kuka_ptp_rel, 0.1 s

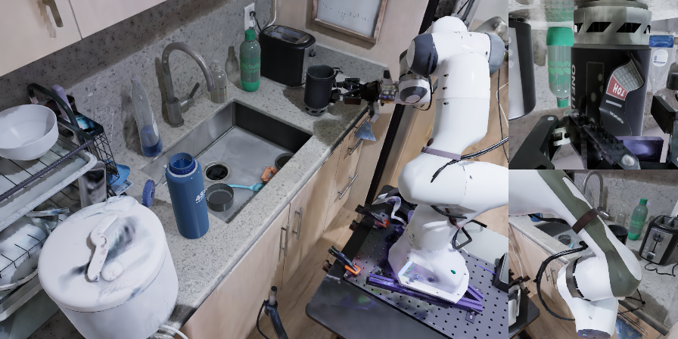R joints -60 40 -7 -104 90 90 -147, 496 -438 260, 90 42 -7, -42 91 -1, 72. Camera 49 772 1095, 39 -58 -71, -83 -56 0

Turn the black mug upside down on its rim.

PTP_REL {A1 -0.06, A2 0.02, A3 0.02, A4 0.01, A5 0.04, A6 -0.07, A7 -0.01}
GRIP(32.0)
